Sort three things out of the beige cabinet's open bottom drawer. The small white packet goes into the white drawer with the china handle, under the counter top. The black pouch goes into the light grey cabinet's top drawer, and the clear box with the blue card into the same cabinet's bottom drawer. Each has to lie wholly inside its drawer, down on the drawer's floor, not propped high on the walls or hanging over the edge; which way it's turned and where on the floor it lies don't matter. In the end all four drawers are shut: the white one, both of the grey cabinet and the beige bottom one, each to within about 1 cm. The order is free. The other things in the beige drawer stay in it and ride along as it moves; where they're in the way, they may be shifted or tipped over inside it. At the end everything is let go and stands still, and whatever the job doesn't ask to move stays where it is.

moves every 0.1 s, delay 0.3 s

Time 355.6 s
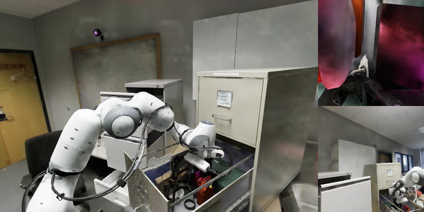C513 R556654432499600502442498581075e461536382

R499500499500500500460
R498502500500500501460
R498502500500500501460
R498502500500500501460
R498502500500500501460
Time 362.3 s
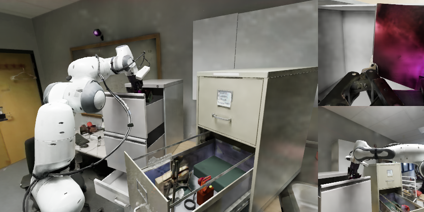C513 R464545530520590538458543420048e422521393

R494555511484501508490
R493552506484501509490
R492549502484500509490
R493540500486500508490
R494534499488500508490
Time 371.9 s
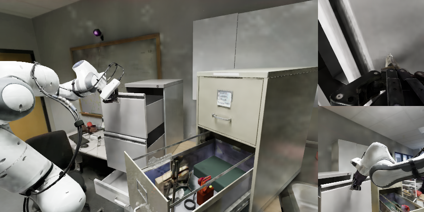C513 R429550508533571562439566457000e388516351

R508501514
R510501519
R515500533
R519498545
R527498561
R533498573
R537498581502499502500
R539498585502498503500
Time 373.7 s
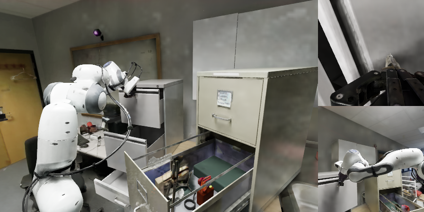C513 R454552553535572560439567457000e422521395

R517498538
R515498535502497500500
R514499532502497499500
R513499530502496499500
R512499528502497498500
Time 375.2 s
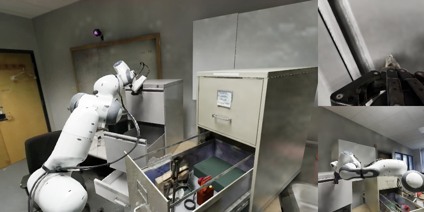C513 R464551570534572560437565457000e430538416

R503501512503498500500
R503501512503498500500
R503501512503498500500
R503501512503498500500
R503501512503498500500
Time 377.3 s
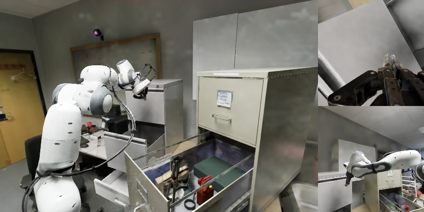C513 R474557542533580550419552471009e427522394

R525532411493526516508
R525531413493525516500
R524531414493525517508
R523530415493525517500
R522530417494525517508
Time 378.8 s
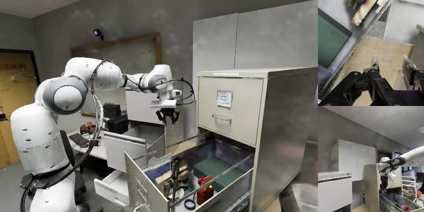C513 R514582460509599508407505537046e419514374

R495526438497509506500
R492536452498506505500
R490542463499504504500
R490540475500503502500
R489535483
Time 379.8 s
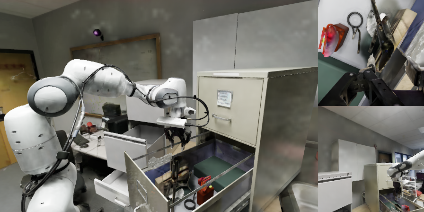C513 R520599429500600499415501553054e418513369

R492502495
R493501499
R496501501
R498501502
R501501502
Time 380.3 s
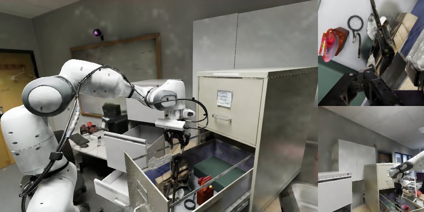C513 R518600426501600499416501554054e415513368

R502500502
R502500502
R502500502
R502500502
R502500502
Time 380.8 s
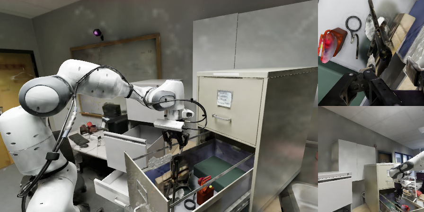C513 R517600426500600500416500554054e414513368

R502500501
R502500501
R502500501
R502509502
R503517502
R502530501
R500539500
R498543498
R497542498
R497535497
R497529497
R497518497
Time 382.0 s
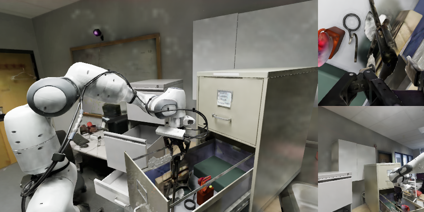C513 R519611428500600501416499554054e418514369

R497509496
R497503496
R497501496
R497501496
R497501496
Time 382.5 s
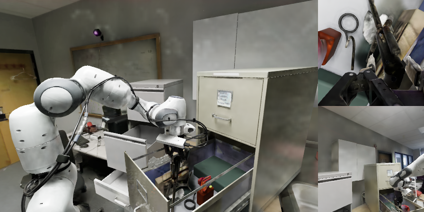C513 R518619428499600501416498554054e421514370

R497501496
R498500496
R498499496
R499498497
R499498498
hold
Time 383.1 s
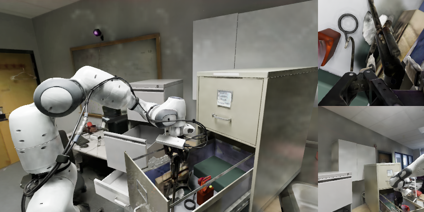C513 R518620428499600501416499553054e421514370

hold
hold
hold
hold
hold
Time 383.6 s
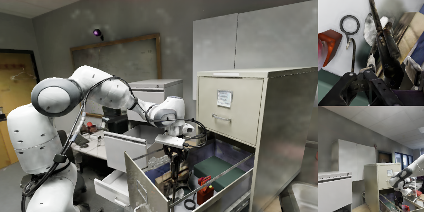C513 R518620427500600500415500553054e420514370

R501501501500500501460
R501501501500500501460
R501501501500500501460
R501501501500500501460
R501501501500500501468
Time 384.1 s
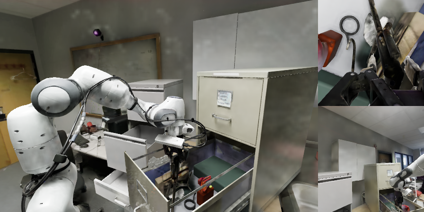C513 R518620427500600500416500554047e420514370

R501501501500500501469
R501501501500500501469
R501501501500500501469
hold
hold
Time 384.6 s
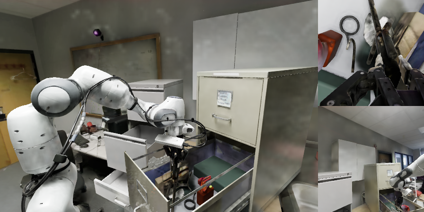C513 R518620427500600500416500554031e420514370

hold
hold
hold
hold
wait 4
R499491499500500499490
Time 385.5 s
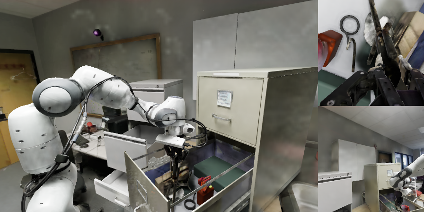C513 R518619427500600500416500554031e420514370

R498482499
R498468498499500498490
R498454497498500497490
R494449493499501496490
R490449487499502495490
R479459475499505495490
R469469464499508496490
R463479457499511496490
R459485453500513496490
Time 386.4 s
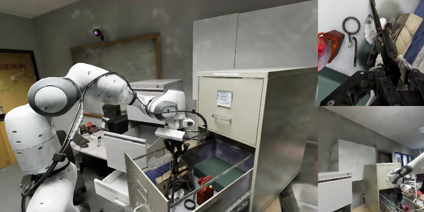C513 R517610426499600499416500555031e417513369

R465487456500517496490
R471488460501520496490
R483488467501526496490
R493489473502530497490
R499489476502534497490
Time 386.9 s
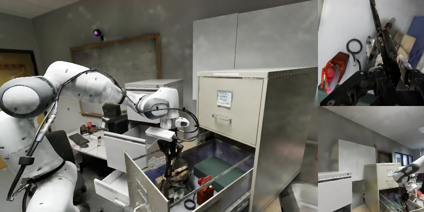C513 R508607413500600496425502566031e405513364

R503490478502535497490
R504490479501536497490
R505489481501536498490
R504490482501537498490
R505490483501537498490
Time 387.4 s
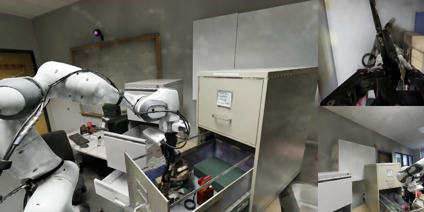C513 R508606403500600496455504589031e400513363

R503490482501537498490
R500491481501536498490
R495493478501536498490
R490495476501536498490
R485497474501537498490
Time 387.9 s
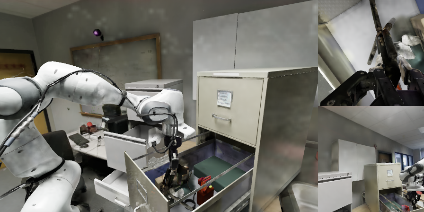C513 R511607396499600495500505600031e400513365

R480497473501537498490
R478496473501535497490
R477495475500533497490
R479494479500528497490
R481494482500524497490
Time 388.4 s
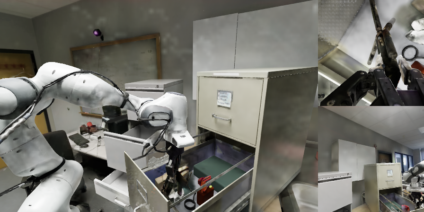C513 R510609386496600496544505590031e399513365

R483500487501518497490
R485506490501514497490
R488511494501509496490
R491513497501505496490
R494512499500503495490
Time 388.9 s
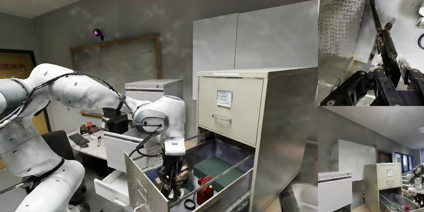C513 R506611379494600497569507572031e395514366

R496509500500503495490
R498507501501502495490
R499506500501502496490
R500502500501502496490
R500499500501502496490
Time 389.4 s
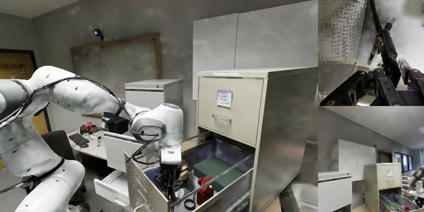C513 R504618378494600497572507569031e394514367

R500497500501502496519
R500497500501502496519
R500497500501502496519
R499497500501502497513
R498498499
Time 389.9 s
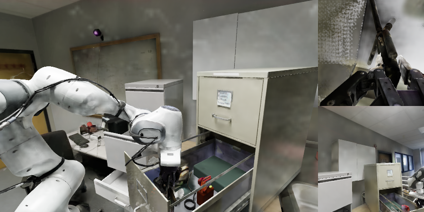C513 R503619378494600497573506569034e394514367

R496498499
R496499499
R497499499
hold
hold
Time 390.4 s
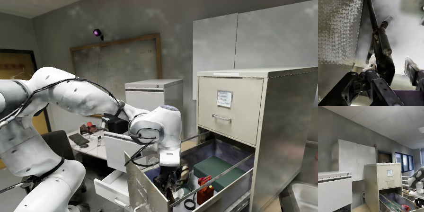C513 R504619378496600498574504567050e393514368

hold
hold
hold
hold
hold
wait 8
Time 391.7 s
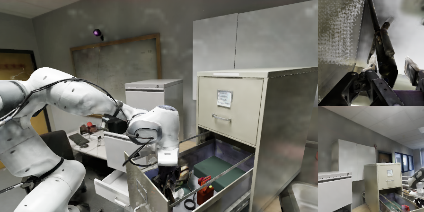C513 R503619378497600497574504567050e391514368

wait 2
R501490500
R501480500
R500464500
R497451499
R495447501501497501500
R494449502502495500500
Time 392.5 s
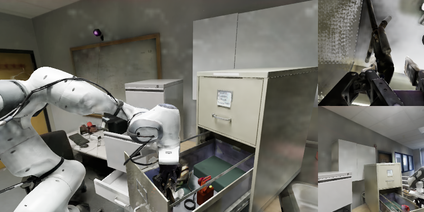C513 R504617378498600498574503567050e391514368

R494462508504490500500
R495474514506485500500
R496484522509479500508
R497489527512474501508
R498491531513470501510
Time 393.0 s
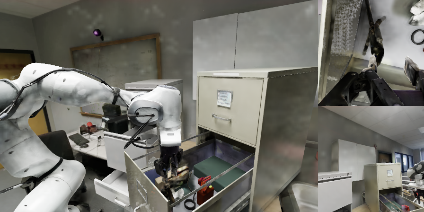C513 R506600380499600500569500572050e389515367

R499491532514468501500
R501492533514468501508
R502492534515468501505
R501495533516468501506
R499497532517468501500
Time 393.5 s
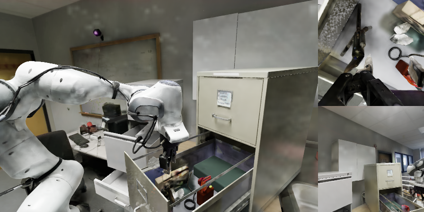C513 R507596390499599515540486591062e390515364

R496502531519469502500
R493506530520471503500
R491510529522472504500
R490512528523473504500
R490512527523473504500
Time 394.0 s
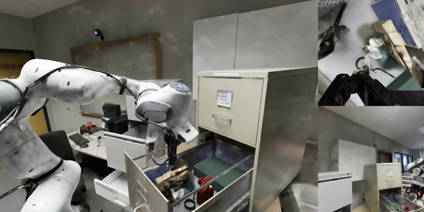C513 R508595401491593535502465594069e397513360

R490512526522474503500
R491510524519477503500
R492508522517480503500
R493505517513484503500
R494503514510487503500
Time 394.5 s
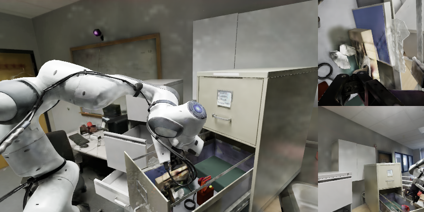C513 R505600411474579555474439575069e409513360

R495500509506491502500
R495498506503495502500
R495497503501497502500
R494496502
R494496502
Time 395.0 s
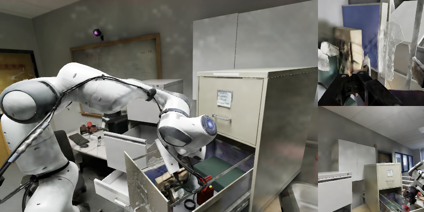C513 R504603416464570561463429560069e418513361

R494497502
R495498502
R497499501
hold
hold
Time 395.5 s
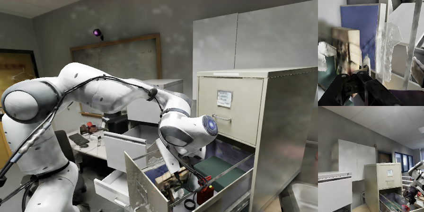C513 R504602416462569561462428558069e419513361

hold
hold
R504505507499502500500
R508509515500503498500
R515516527501505496500
R521521536502507495500
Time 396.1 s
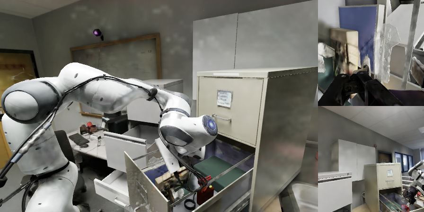C513 R503602417461569561462428558069e419513361

R519525540503508495500
R516527539503508495500
R508527532502506497500
R501525525501504497500
R496524520501503498500
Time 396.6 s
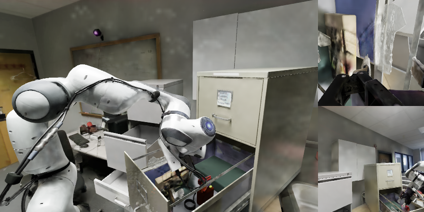C513 R509607427467569564463428558069e422514363

R494523518501502497500
R493522516501502497500
R493521515501501497500
R494516509501501497500
R495511506501500497500
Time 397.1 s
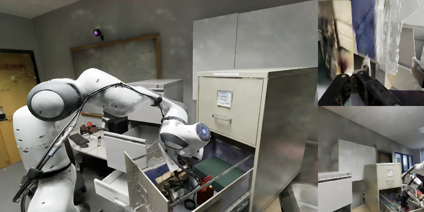C513 R509614436469569566465427559069e426515366

R496507504501500497500
R498505502501501496500
R498504501501501496500
R498504501501501496500
R497503500
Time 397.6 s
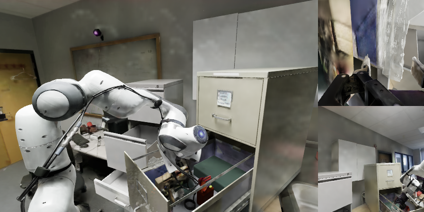C513 R508618439469569566465428559069e427515367

R497501499
R498499498
R499497498
R499497498
R500498498
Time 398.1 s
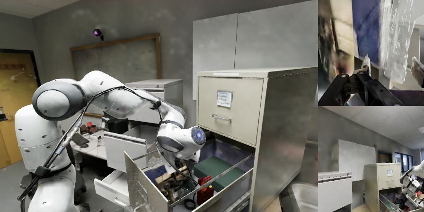C513 R508620440472569566463428559069e426515367

hold
hold
hold
hold
hold
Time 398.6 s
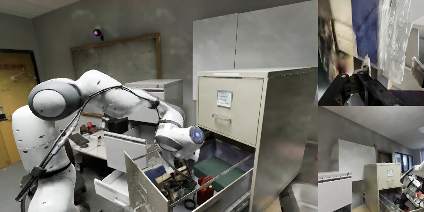C513 R507619439473569567463428559069e425514367

R500501501500499501460
R500501501500499501460
R501501500500499501460
R501501500500500501460
R501501500500500501460
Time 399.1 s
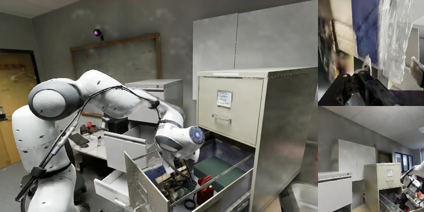C513 R507619439473569567463428559061e425514367

R501501500500500501463
R500501501500499501473
R501500501500499501483
R501499501500500500493
R502498501
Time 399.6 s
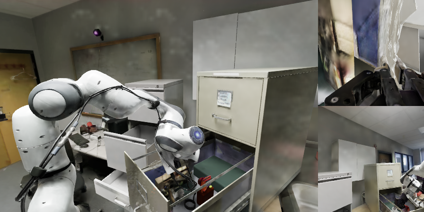C513 R507619439472569567463428559011e425515367

R502498501
R502498500
R501498500
R501498500
R501498500
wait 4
